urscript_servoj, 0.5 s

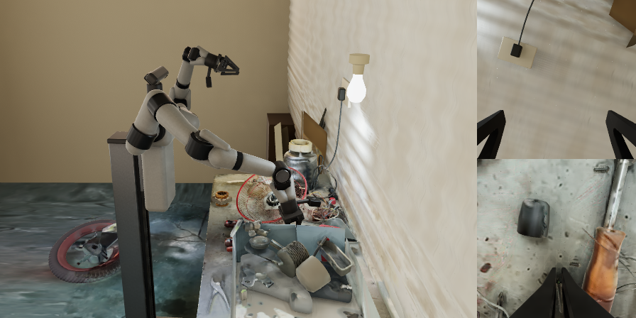R joints -61 34 -64 -64 80 54 3, 533 -231 13, 26 10 -96, 28 -96 -2, 5. L joints 30 83 128 -128 25 -46 -87, 273 242 498, 93 -2 -36, -9 95 -31, 89. Camera 475 -1756 837, -9 94 -34, 100 10 0
servoj([-1.0647, 0.6002, -1.1175, -1.1192, 1.3931, 0.9385, 0.0604]) # right
rq_move(241) # right
servoj([0.5276, 1.4442, 2.2260, -2.2264, 0.4293, -0.7954, -1.5243]) # left
rq_move(3) # left

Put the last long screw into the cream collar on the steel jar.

servoj([-1.1237, 0.6766, -1.1413, -1.2208, 1.4799, 0.9789, 0.1003]) # right
rq_move(255) # right
